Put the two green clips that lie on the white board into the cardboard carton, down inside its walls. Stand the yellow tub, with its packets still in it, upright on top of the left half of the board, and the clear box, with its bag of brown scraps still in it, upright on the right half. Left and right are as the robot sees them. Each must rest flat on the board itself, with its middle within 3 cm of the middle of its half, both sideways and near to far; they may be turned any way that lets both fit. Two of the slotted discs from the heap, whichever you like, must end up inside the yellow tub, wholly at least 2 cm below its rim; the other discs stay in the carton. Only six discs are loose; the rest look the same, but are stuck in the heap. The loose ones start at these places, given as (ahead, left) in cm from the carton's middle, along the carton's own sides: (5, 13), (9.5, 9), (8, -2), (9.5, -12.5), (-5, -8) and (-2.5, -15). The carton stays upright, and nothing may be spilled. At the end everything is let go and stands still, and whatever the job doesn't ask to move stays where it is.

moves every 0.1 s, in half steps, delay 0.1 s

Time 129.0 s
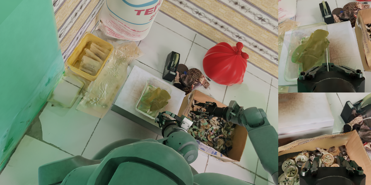C567 R642741316453583531557501582045e665636214 L586713301509583555589518458002e492651235

L574502497500502500498
L573504498e561516539
L573504498e559512550
L556512502
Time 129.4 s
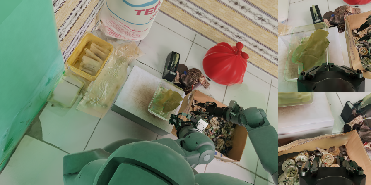C567 R642741316453583531557501582045e665636214 L601713300509583554588518457002e504655240

L539524498
L517532501e508498542
L511532502e499496553
L503518508503502501517
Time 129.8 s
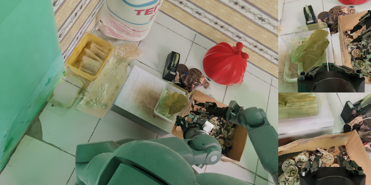C567 R642741316453583531557501582045e665636214 L608718300510583554588518457002e510656247

L502508499500502500517
L501504497500500500513
Le497498518
L505476497e501496523
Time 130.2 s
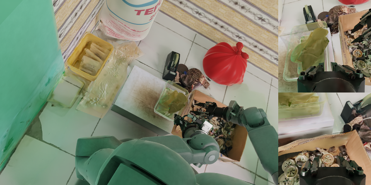C567 R642741316453583531557501582045e665636214 L608719300510583555588518456017e510656250

L508450497
L513434494502502496500
L510432494503502493500
L494434502508502490516e474494512
